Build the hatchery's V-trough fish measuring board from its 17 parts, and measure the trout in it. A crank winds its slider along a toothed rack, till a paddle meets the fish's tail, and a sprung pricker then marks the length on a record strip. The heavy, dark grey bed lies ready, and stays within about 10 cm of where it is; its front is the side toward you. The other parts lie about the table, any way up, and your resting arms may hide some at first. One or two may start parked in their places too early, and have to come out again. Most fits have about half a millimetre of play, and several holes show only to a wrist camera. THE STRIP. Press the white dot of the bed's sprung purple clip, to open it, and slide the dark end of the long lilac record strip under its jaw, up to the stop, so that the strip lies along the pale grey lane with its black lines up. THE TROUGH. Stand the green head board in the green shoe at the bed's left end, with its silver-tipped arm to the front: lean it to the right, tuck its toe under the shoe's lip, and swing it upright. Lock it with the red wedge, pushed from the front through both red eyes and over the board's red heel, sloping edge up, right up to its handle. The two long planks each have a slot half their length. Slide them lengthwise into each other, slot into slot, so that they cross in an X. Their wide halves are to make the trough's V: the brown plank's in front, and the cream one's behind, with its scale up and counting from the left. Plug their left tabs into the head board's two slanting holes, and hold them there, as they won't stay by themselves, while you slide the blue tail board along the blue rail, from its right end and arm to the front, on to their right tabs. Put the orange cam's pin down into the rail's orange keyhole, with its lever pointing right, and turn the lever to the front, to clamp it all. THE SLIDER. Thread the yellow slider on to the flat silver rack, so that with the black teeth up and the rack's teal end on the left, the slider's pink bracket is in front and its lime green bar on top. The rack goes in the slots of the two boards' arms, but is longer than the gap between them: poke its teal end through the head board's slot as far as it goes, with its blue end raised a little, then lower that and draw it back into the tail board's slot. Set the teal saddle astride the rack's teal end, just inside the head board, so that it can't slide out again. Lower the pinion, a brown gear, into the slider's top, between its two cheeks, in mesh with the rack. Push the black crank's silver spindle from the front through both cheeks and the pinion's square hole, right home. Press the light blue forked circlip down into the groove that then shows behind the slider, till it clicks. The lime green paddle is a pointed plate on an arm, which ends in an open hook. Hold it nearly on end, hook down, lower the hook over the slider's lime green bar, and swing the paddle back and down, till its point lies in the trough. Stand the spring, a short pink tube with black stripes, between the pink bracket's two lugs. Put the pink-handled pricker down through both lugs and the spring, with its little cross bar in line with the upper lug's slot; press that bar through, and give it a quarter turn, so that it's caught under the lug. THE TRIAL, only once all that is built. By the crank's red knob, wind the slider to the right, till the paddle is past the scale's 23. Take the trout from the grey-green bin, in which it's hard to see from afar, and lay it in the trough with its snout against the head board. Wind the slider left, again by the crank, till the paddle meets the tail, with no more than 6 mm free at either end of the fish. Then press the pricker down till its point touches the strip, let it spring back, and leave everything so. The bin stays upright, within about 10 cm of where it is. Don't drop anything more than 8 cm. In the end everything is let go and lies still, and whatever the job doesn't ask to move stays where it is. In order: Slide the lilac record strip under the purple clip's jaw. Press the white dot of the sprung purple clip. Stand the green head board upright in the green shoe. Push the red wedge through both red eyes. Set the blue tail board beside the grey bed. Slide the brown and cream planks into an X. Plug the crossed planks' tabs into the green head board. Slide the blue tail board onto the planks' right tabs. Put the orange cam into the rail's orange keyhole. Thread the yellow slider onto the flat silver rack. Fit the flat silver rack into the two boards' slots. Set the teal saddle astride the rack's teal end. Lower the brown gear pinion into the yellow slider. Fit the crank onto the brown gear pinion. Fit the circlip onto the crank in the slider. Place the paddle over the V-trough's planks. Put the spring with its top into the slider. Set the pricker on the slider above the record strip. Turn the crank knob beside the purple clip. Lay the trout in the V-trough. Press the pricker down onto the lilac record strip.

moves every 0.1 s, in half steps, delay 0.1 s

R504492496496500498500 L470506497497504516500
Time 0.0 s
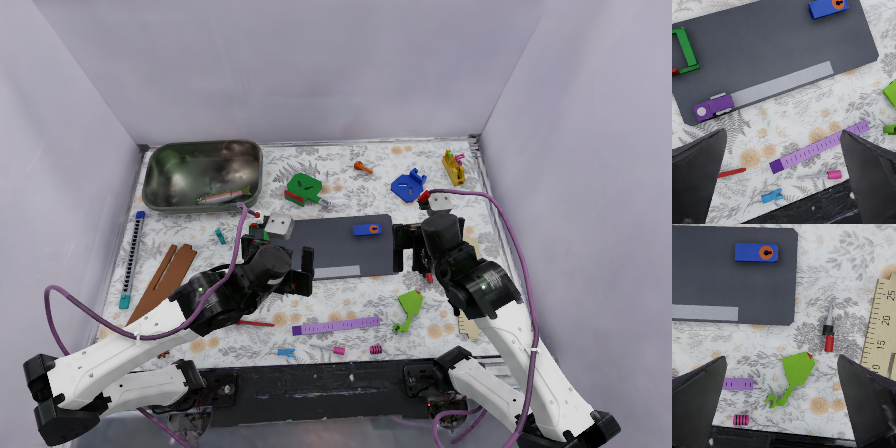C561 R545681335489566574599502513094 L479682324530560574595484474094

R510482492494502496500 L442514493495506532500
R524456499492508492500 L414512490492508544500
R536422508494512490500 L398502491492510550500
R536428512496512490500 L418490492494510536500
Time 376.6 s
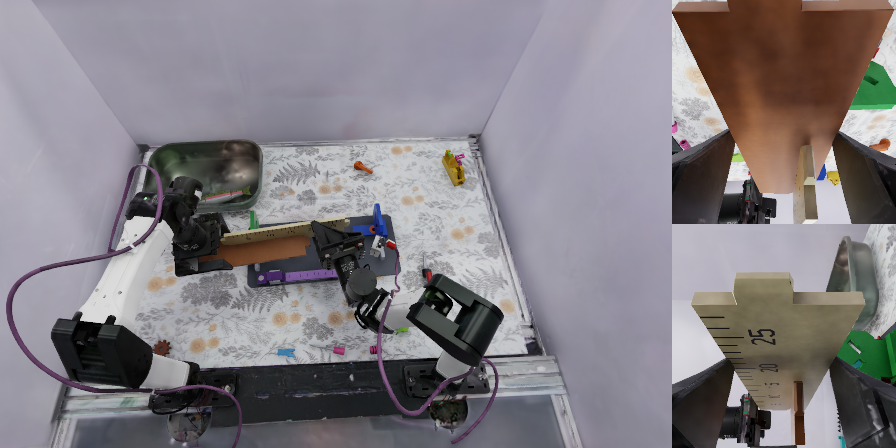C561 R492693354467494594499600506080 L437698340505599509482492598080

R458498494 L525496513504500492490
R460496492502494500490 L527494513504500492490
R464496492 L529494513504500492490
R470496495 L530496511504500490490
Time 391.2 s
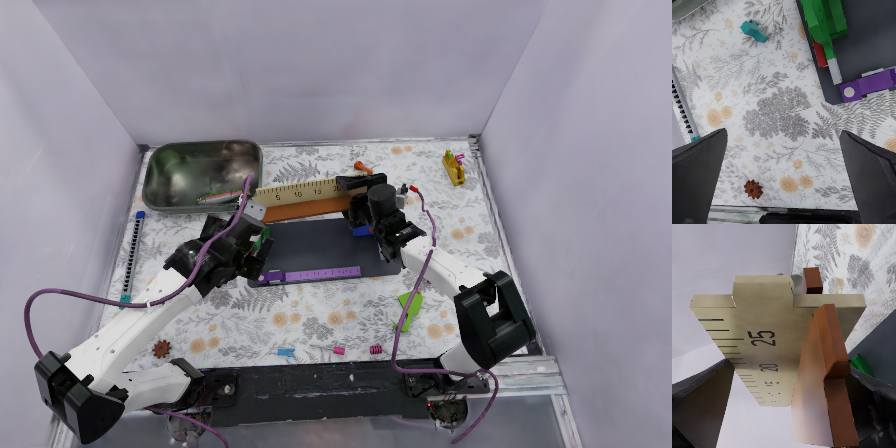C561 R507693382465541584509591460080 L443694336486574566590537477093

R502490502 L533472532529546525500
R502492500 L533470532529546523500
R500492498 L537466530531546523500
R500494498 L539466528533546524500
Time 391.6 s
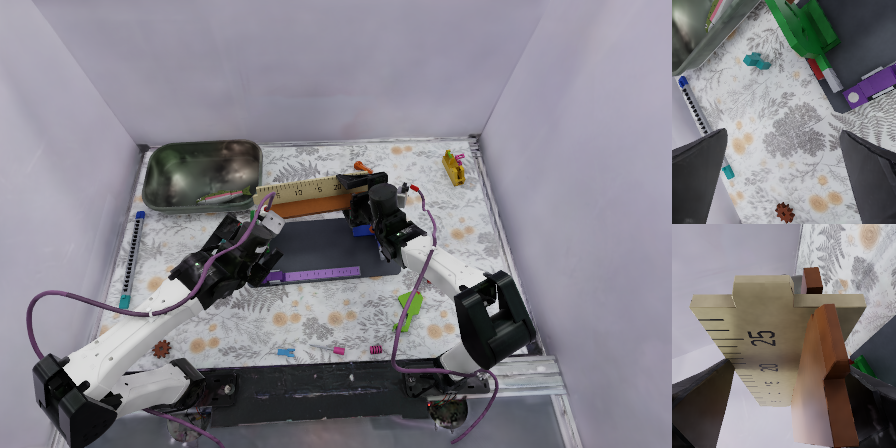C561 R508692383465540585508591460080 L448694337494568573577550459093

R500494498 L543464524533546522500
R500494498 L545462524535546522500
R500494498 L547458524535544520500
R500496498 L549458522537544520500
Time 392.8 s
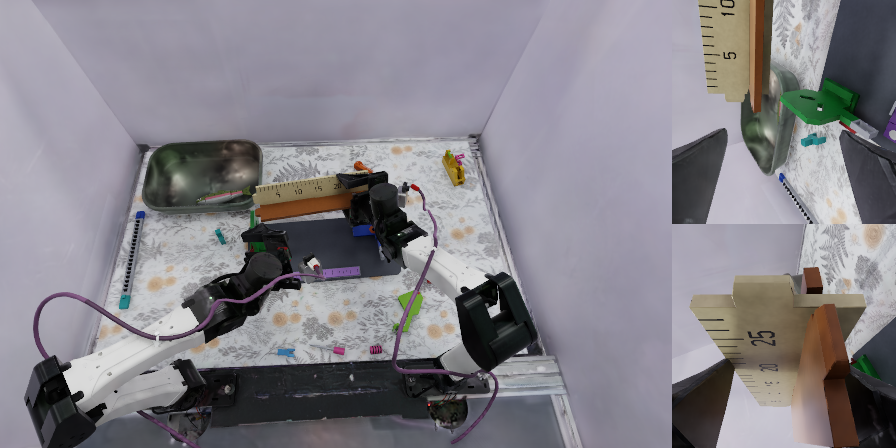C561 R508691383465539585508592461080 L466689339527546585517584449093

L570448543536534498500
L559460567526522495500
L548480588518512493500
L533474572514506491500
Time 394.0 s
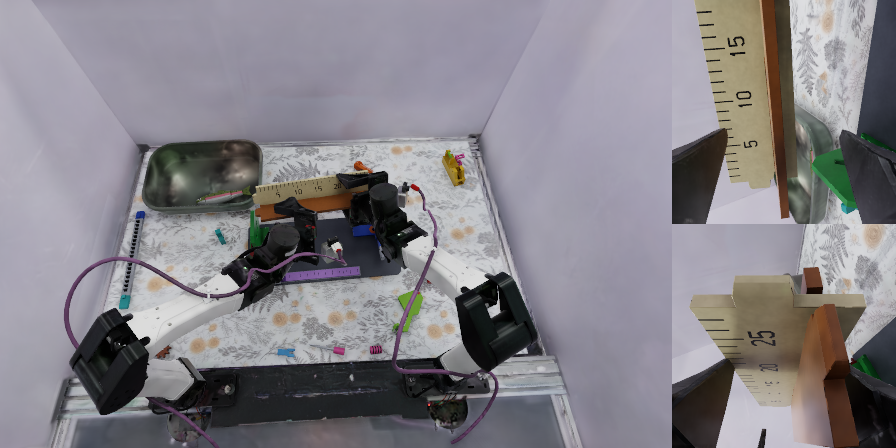C561 R508691383465539585508592461080 L479693360536541584503589455093

L516458537515502487500
L516458535515502487500
L516458535515502487500
L516458537515502487500
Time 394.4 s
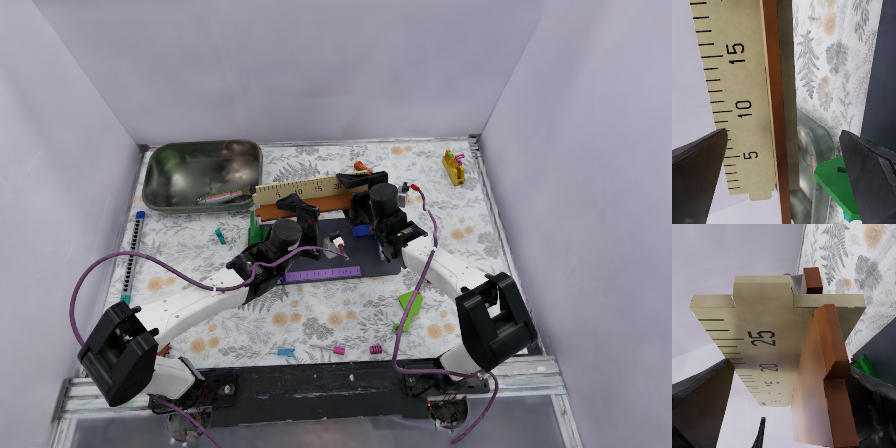C561 R508691383465539585508592461080 L480694363536541584503589455093

L515456533515502487500
L513454527515502487500
L513450521515502487500
L513450519515502487500
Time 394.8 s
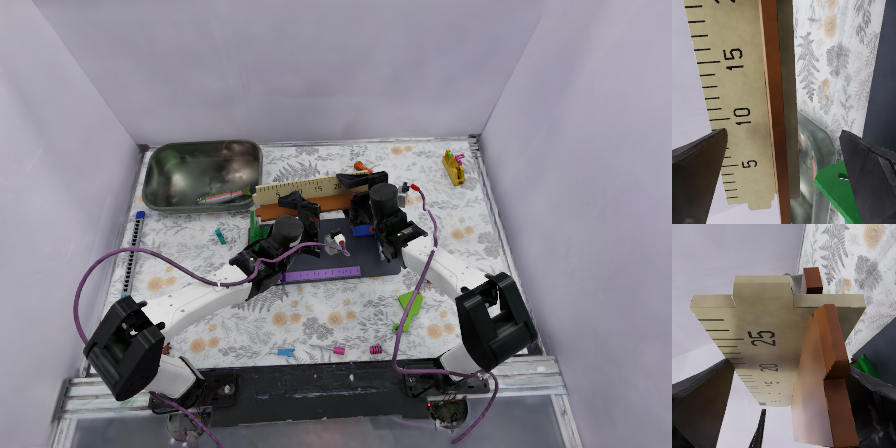C561 R508691383465539585508592461080 L480695365536541584503589455093

L511450519515500487500
L511452519515502489500
L509458516515500489500
L505470512510500492500
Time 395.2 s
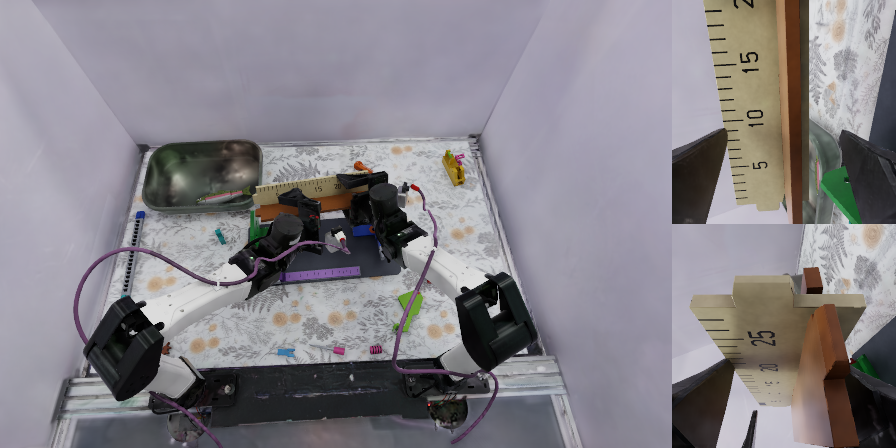C561 R508691383465539585508592461080 L481692366537538585506590457093

L504484506506500494500
L502492502
hold
hold
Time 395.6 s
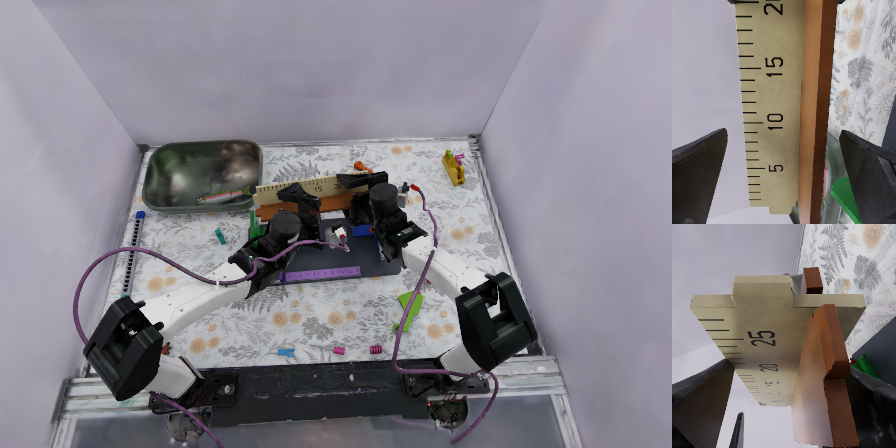C561 R508691383465539585508592461080 L482689367539533586508592461093

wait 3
L498504506500496502500
L495508514500494502500
L499514522500492502500
L499520526500492504500
L499514520500494502500
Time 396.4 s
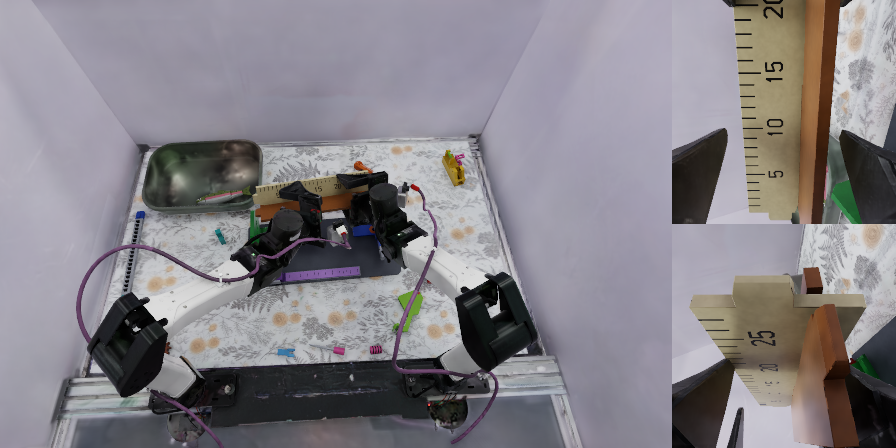C561 R508691383465539585508592461080 L483690369538534586508592461093

L499508520502494502500
L499500518
L501500520
L501504520
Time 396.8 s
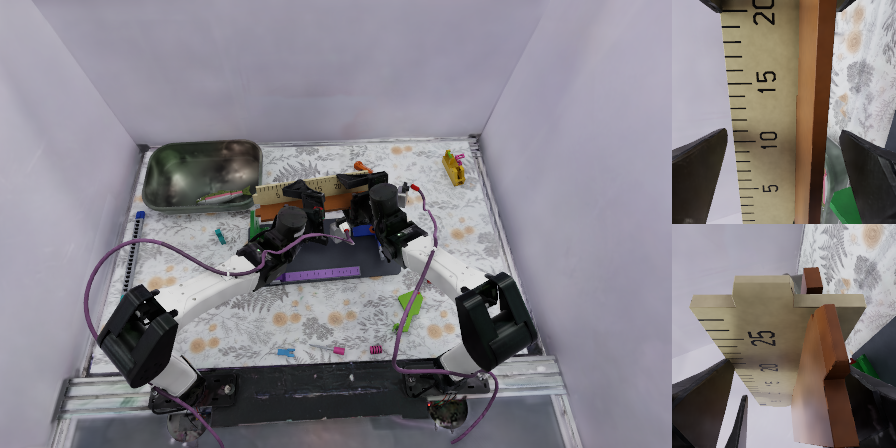C561 R508691383465539585508592461080 L484692372537534586508591460093

L499506518
L499506520
L497504516
L498502510
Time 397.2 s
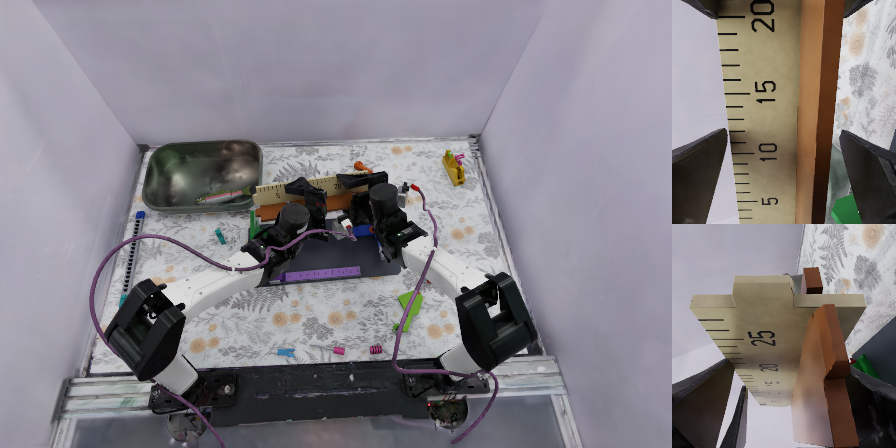C561 R508691383465539585508592461080 L484693375536534587508592460093

L498500504
hold
hold
L498498502500498500460
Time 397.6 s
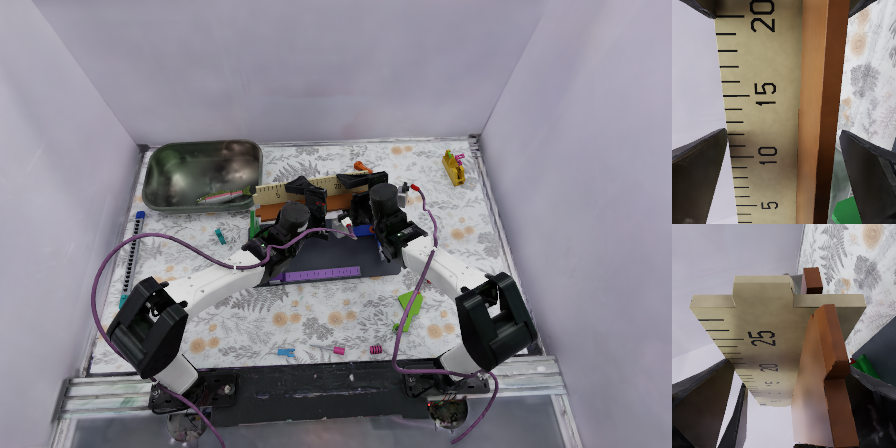C561 R508691383465539585508592461080 L484693375536534587508592461093

L498500502500498500460
L498500500500498500460
L498502500500498500460
L498502500500498500460
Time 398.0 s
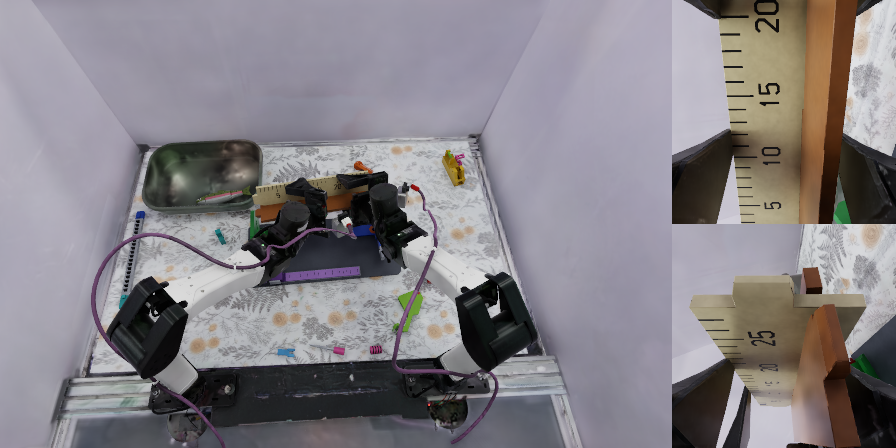C561 R508692383465540585508592461080 L484693376536534587508592461080

L498502500500498500460
hold
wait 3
R500498502500500500515
R500498502500500500515
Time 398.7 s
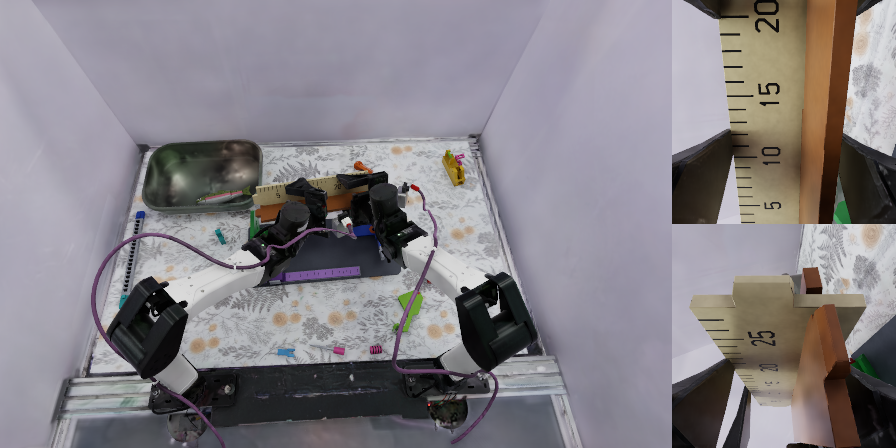C561 R508692383465540585508592461080 L484693376536534587508592461080

R500498502500500500514
L500496498
L500494498
L500494498
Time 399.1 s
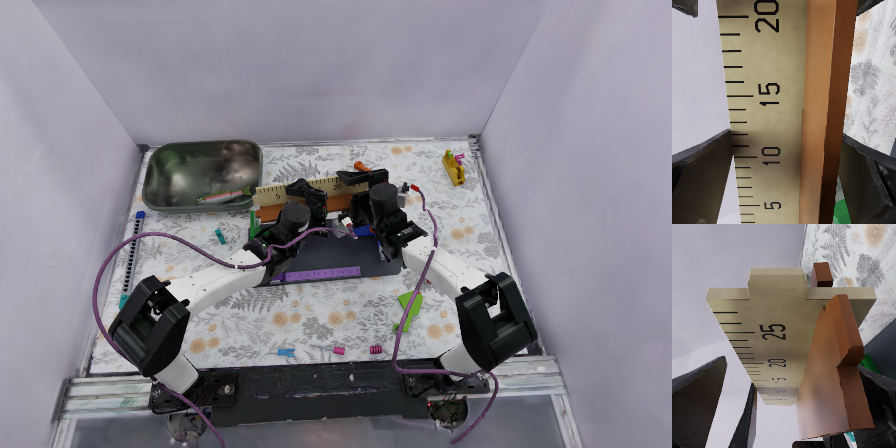C561 R508691383465539585507592461094 L484694376535534587508592461080

L500494498
R507500484 L500494498
R513498471496500496500 L500494498
R514498467 L500494498
R516494461 L500494498
R516510459494500494500 L502494498
R514532461490500494500 L500494498
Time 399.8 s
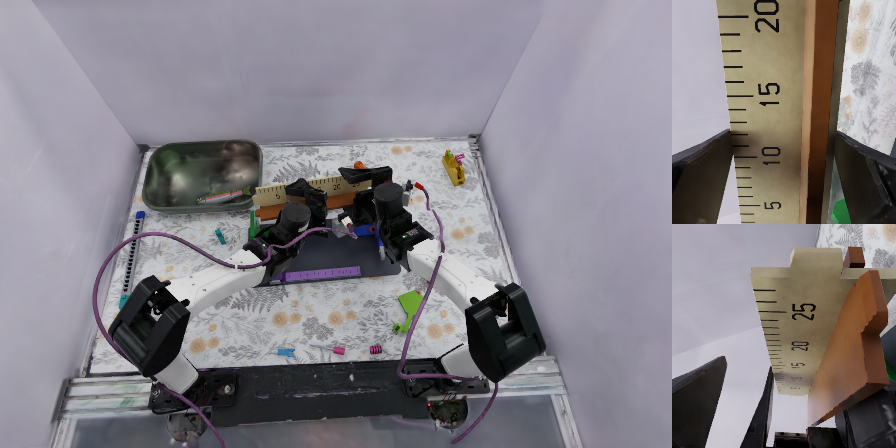C561 R509685380464535586505593464094 L484694376535534587508592461080

R514532465490500494500 L500494498
R511528468490500494500 L500494498
R511528468490500494500 L500494498
R509530468490500494500 L500494498
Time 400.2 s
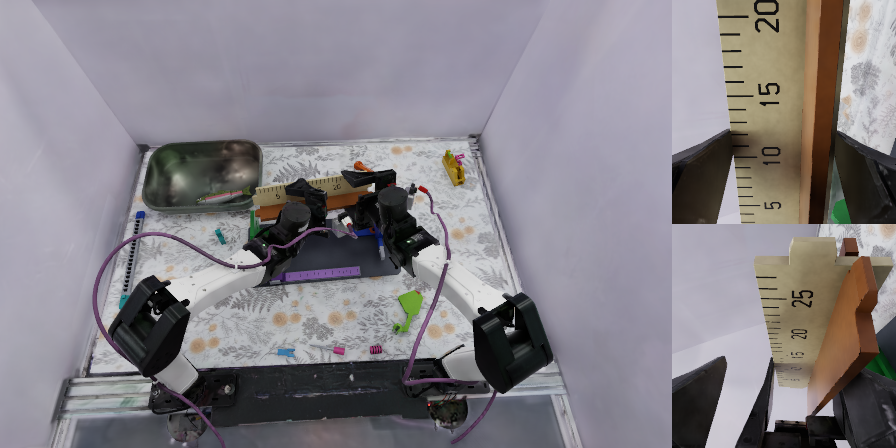C561 R511683377464535587505593465094 L484694376535534587508592461080

R509532470490500494500 L500496498
R507534474490500494500 L500496498
R505538480490500494500 L500496498
R503542482488500493500
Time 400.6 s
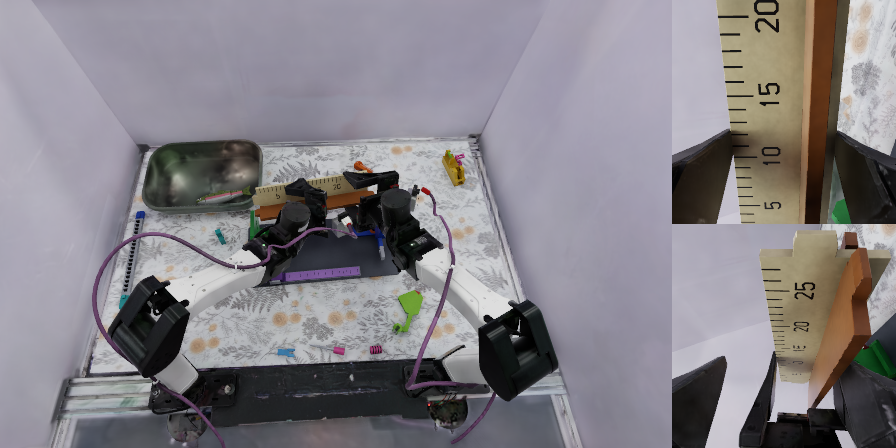C561 R511682375464534587505594465094 L484694376535534587509592461080

R503542484488500491500
R503542484488500491500
R503542484488500493500
R503538486490500494500
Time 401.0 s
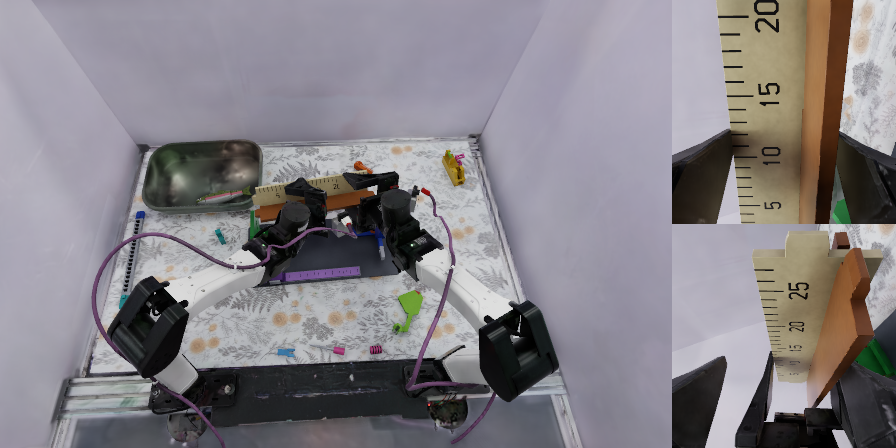C561 R511683375464535586505593464094 L484693376535534587509592461080

R504530490492502494500
R504518496496502496500
R504506498
R504502500
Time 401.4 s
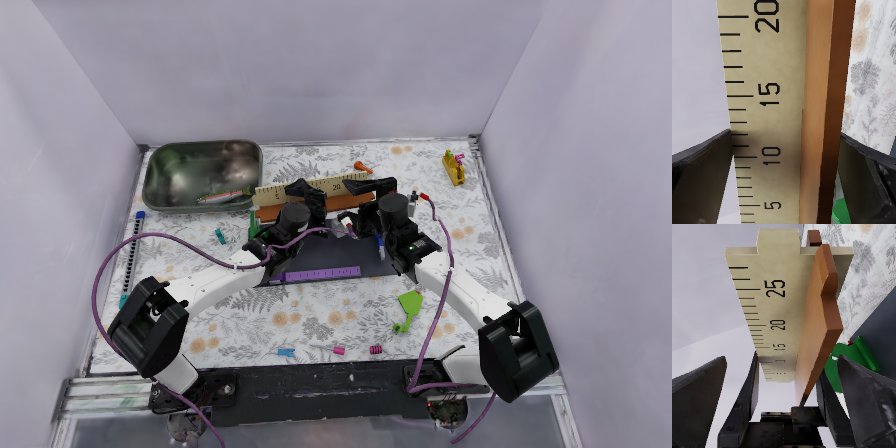C561 R511687373464539585508592461094 L484694376535534587508592461080

hold
hold
hold
hold
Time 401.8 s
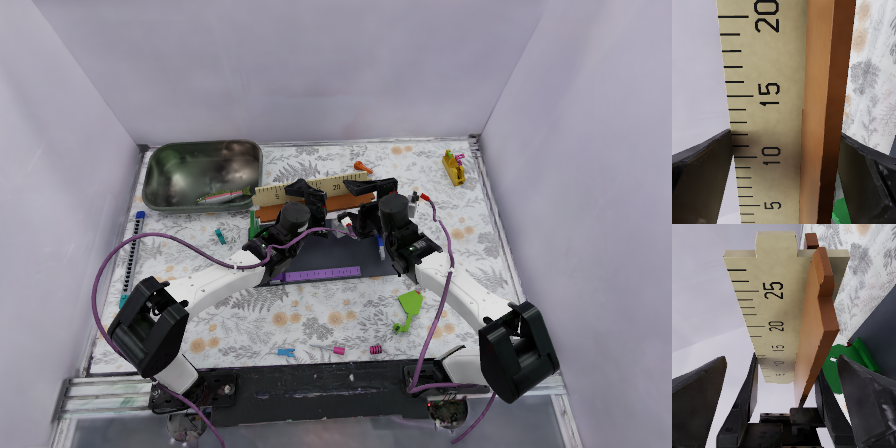C561 R512687373465539585508592461094 L484694376535534587508592461080

R507496484498500500500
R516494467496500498500
R533490445494494496500
R545488432492488494500
R534498448492488494500
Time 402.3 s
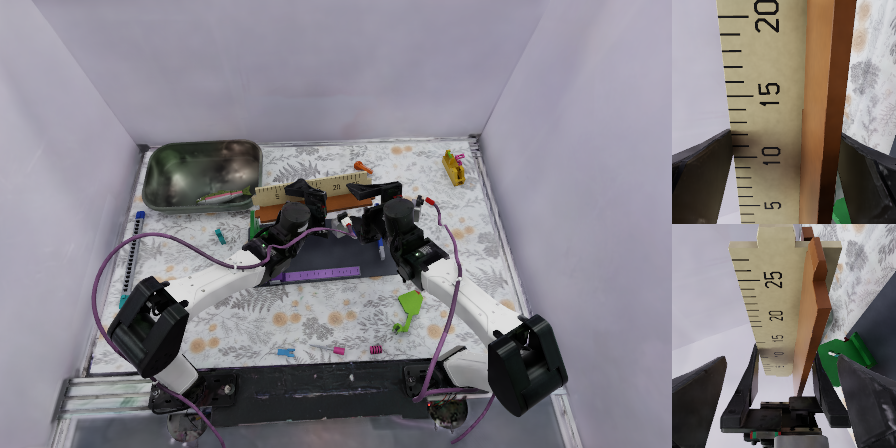C561 R515685368465539585508592461094 L484694376535534587508592461080

R548510464491482484500 L506520496486506497490
R557524479487476475500 L508542490472512495490
R558542493483468467500 L509560488460514494490
R546540498485460467500 L503570488452512492490
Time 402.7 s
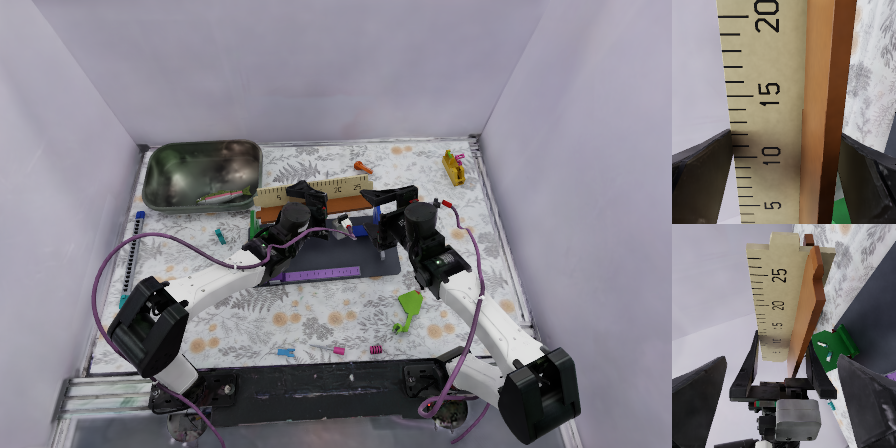C561 R524684363464544583515590459094 L485696375537538584507590456080

R522534505487450471500 L499566488448510492490
R511536513487444473500 L499564486446508490490
R511544517487440477500 L501562488452506490490
R513546517489438481500 L498570490454504494490
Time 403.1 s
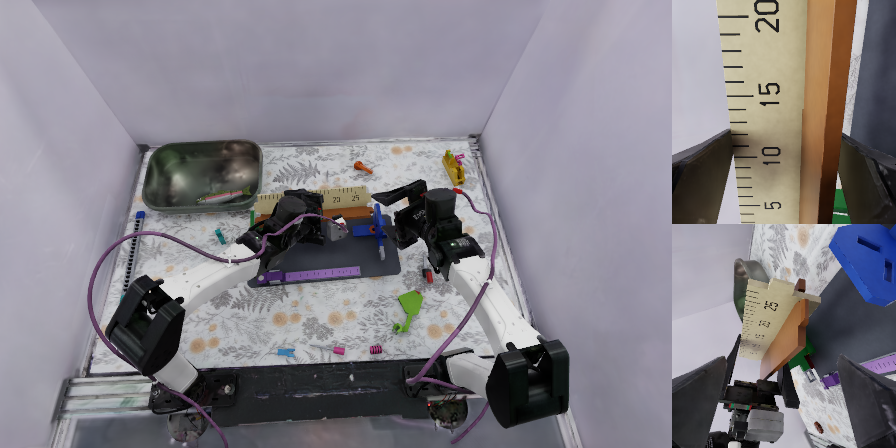C561 R531691366460556572534583455094 L483703373543552574508579440080

R519546519492436490500 L500564492464502496490
R523544521494436494500 L502552498474500499490
R531544523500434502500 L502538500482500499490
R535544524504434508500 L504526502486498499490
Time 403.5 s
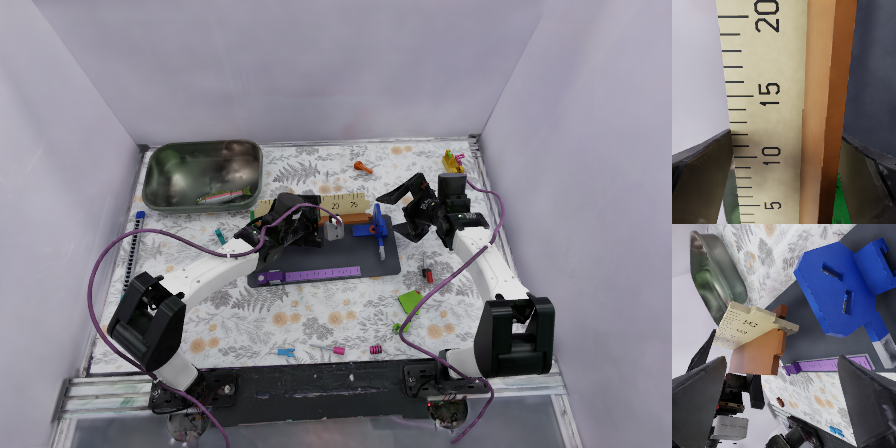C561 R537700371449564557550576459094 L483708371545559566508572431080

R541544524509438516500 L502524504488498499490
R543542522513442523500 L502524506488498499490
R529524513513452523500 L502522506490498500490
R531520513517458527500 L500516504492498502490
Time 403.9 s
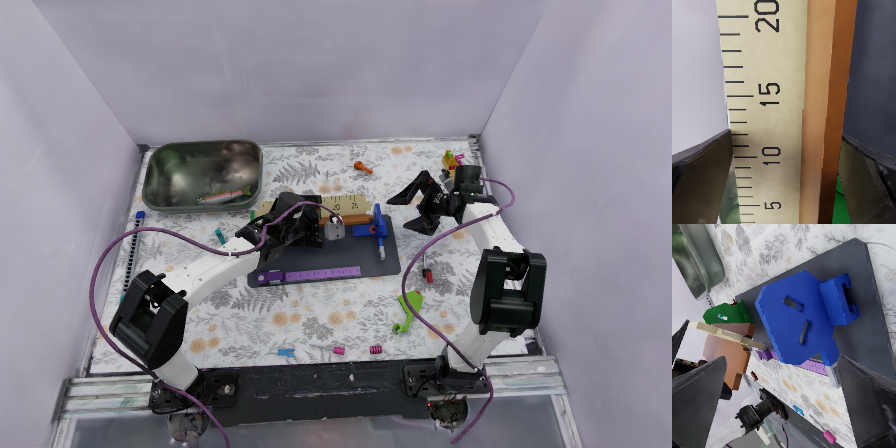C561 R545710377435563544555578470094 L483709371546561565508569428080

R533516516521462531500 L498508500
R537516520521466533500
R537520516517476531500 L500496500
R528514509513482527500 L502496500
